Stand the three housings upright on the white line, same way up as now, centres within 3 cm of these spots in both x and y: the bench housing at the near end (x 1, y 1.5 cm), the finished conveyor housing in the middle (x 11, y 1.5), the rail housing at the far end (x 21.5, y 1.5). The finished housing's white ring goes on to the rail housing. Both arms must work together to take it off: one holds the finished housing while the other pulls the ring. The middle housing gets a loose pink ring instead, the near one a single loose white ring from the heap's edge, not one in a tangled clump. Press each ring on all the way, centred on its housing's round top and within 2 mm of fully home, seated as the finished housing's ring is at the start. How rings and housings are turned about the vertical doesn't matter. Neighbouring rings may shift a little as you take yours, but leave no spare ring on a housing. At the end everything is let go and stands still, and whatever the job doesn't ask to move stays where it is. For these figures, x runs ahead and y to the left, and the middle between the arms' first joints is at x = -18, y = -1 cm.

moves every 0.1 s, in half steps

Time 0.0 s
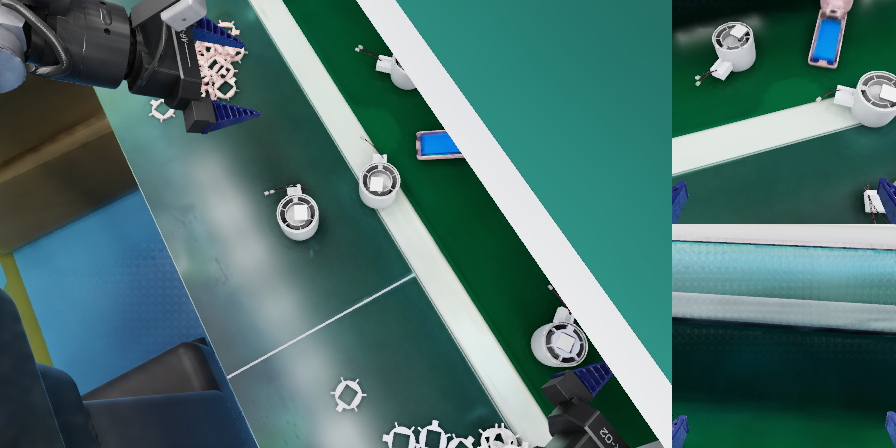C572 R582635244579525556559498419104e472631174 L472638343578559520524501403103e361610303

R492514503500496500500 L519514491500510502484
R484530507500492502500 L537530482500518506484
R480544507498490504484e509492451 L550540475499524508491
R479542509498490504484e514488447 L552542473499526508500
R477544511496488502491 L552542473499526508500
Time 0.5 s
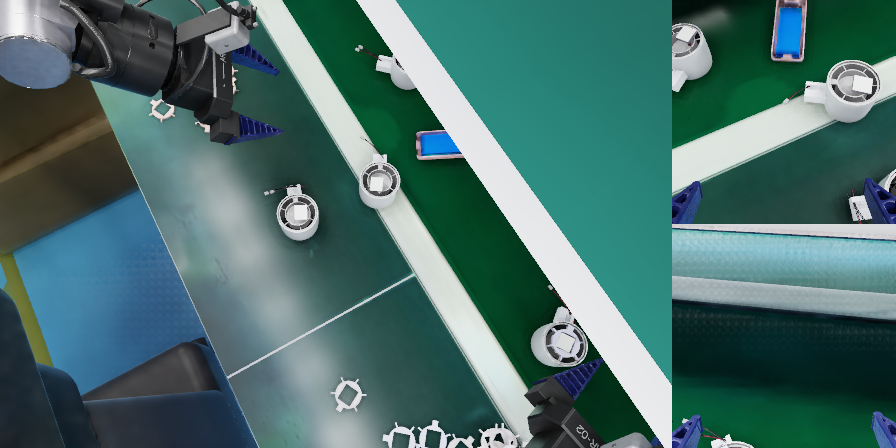C572 R578642247574526562564499424089e473630166 L482646338577563506506502400088e369611311

R477546511498488504500 L552542473499526508500
R477546509498488504500 L552542473499528508500
R477544509498488502500 L552544475499526508500
R477544509498488502500 L552544475499526510500
R477546509498490504500 L550542473499526510500
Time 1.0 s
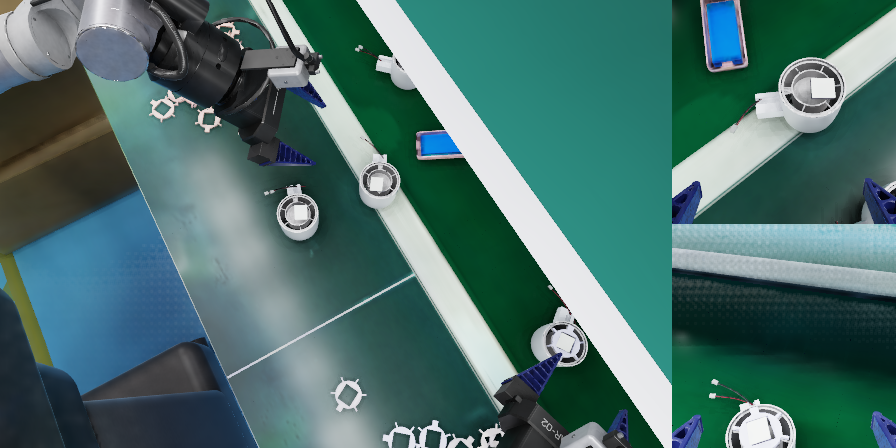C572 R572652249566529569572499431089e474628159 L495656331572569488482502402088e382612322

R488528505498494502500 L531524486500516504500
R488524503498494502500 L525522488500512504500
R488522503498494502500 L529524486500514506500
R488524505498494502500 L531522484500516504500
R492516505 L521516489500510502500
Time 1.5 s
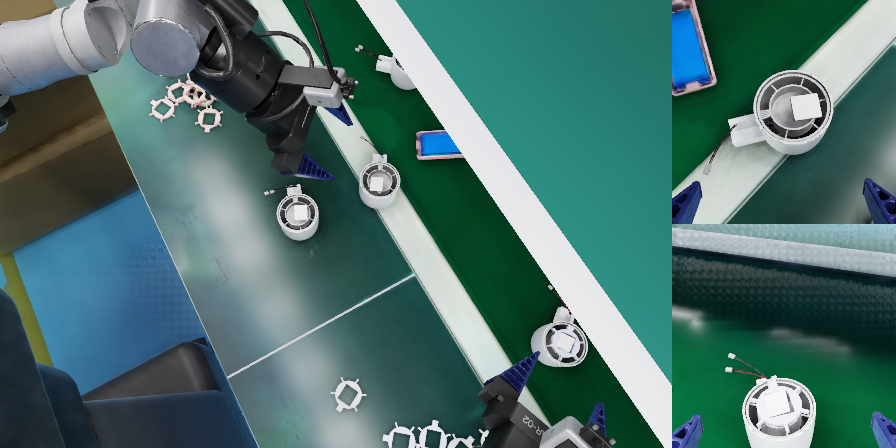C572 R569658250562531572576500435089e476626156 L502662328567571479469501405088e393613326

R494514504500496500500 L517516491500508504500
R494512504 L515514491500508504500
R496512502498498500500 L514510493500506502500
R496510504500498502500 L511510493500506502500
R496508504500496500500e511494493 L509508493
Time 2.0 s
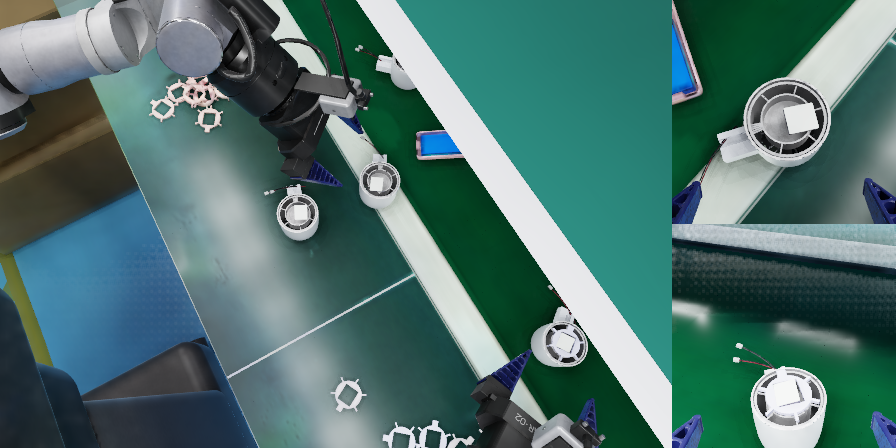C572 R568660251560531573577500436089e477625155 L505665326564572476464500407088e398613326

R498506502 L508508495500504502500
R498506502 L508508495
R498506502 L508506495500504500500
R496506502500498502500 L506506494500506502500
R496504502 L504504498
